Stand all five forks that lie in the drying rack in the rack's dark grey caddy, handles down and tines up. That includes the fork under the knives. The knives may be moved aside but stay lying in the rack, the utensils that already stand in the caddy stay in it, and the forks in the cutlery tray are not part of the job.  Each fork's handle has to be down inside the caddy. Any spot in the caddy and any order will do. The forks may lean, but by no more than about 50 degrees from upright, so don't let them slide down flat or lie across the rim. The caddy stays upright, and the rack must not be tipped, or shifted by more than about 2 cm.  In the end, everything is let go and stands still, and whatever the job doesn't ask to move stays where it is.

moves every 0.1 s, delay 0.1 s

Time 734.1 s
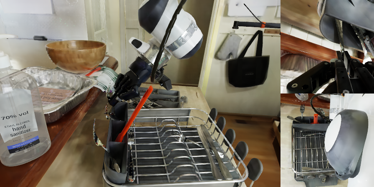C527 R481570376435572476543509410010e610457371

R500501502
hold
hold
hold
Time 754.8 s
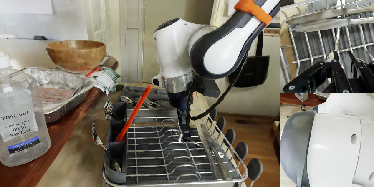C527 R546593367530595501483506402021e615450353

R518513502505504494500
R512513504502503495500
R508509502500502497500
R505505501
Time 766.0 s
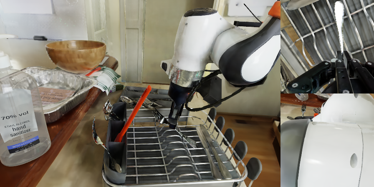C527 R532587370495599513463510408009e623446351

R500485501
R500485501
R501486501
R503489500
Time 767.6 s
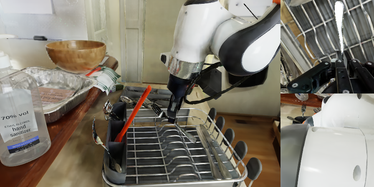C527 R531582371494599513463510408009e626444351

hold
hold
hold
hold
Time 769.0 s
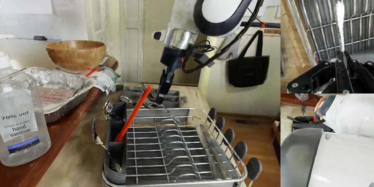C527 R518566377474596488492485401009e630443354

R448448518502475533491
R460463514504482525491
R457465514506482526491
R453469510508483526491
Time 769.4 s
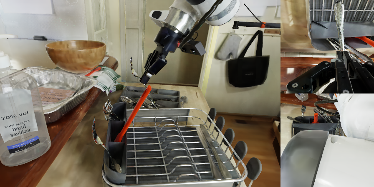C527 R506551380451584476521485403009e632442355

R444469509510482529491
R444480507509486523491
R445491504508490517491
R454505501506494509491
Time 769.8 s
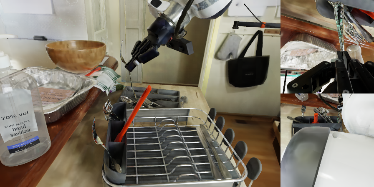C527 R493541380434569471539499408009e629443355

R462514500504497504491
R472522503503500502491
R480527506
R486532508
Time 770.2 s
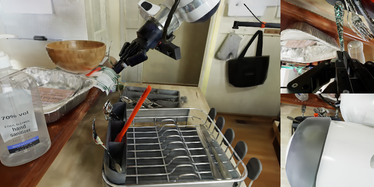C527 R485543378431566469544504410009e623446357

R489535509
R491537510
R492538510
R492537510
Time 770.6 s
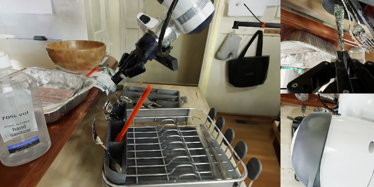C527 R484552378431566470544504410009e618449358

R492536510
R492531510
R492527510
R492521509
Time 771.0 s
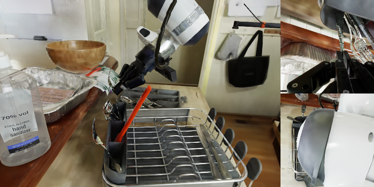C527 R484561378431566470544504410009e613451360

R492517509
R492512508
R493509508
R493507508
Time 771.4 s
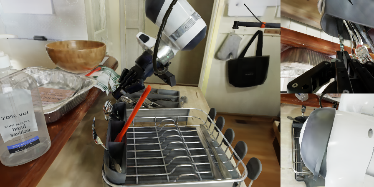C527 R484565378431566470544504410009e611453361

R493506508
R493506508
R493506508
R494506507
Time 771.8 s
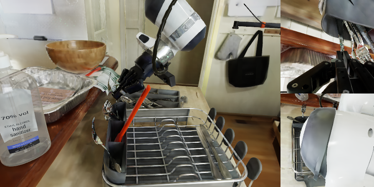C527 R484565379431566470543505410009e611453361

R496504505
R497503503
hold
hold
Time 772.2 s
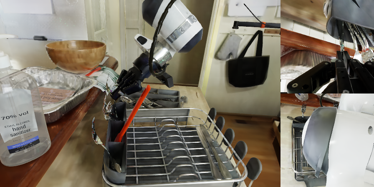C527 R482567380431566472542506409009e609455361

R501498499
R501498499
R502498499
R502498499
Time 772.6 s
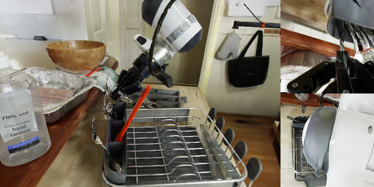C527 R482567380431566472542506409009e609455362

R502498499
R502498499
R502498499
R502498499
R502498499
R502498499
R502499499
R502500499
R502500499
R502501499
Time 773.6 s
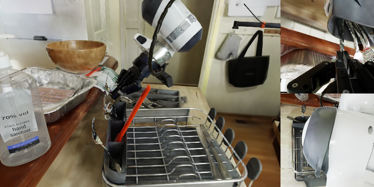C527 R482566380430566472542506409009e609455361

R502501499
R502501499499499499529
R502501499499499499529
R501500499499499499529
R501500499499499499518
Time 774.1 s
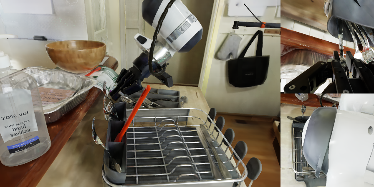C527 R482566380431566472542506409024e609455361

R501501499499499499509
hold
hold
hold
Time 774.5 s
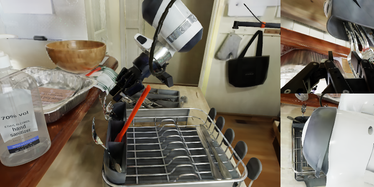C527 R482566380431567472543506410038e609454361

hold
hold
hold
hold
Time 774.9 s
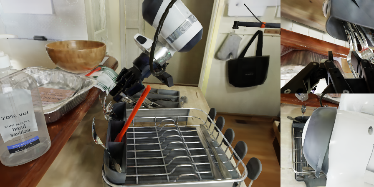C527 R482566380431567471543505410038e610454361

R503497502
R506494503
R512488505
R517482506
R524472508
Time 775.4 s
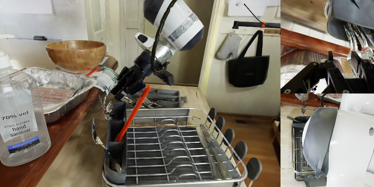C527 R484565381432567471543505410038e611453361

R529465509
R532459509
R534456509
R530461506
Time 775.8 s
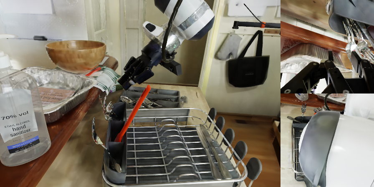C527 R490556385432567471543505410038e619449360

R526468504
R517480500
R510490499
R504497498
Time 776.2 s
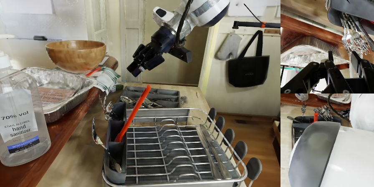C527 R497547387431566471543505410038e628444358

hold
hold
hold
R498499500
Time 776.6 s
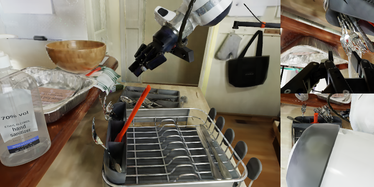C527 R498546387432567471543504410038e629444357

R498499500
R498499500
R498499501
R498499501
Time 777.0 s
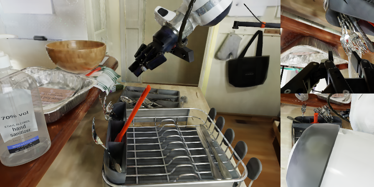C527 R498546387432567471543504410038e629444357

R498499501
R498499500
R498499500
hold
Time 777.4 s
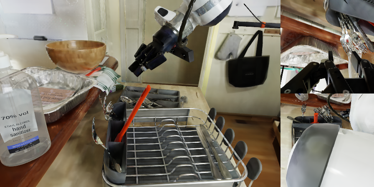C527 R498546387431567471543504410038e629444357

hold
hold
hold
hold
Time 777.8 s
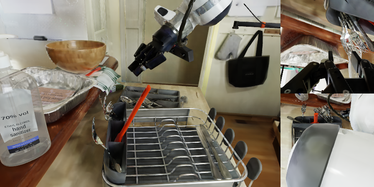C527 R498546386431567471543505410038e629444357

done
